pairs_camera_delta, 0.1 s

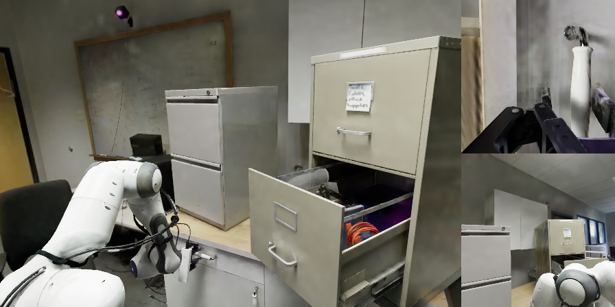R -139 475 1261, 67 10 74, -12 99 -3, 41. Camera 674, -4 -97 -23

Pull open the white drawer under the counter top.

position x=+7 y=+10 z=+12 rotation rx=-2.2 ry=-0.2 rz=+0.3 grip=-4
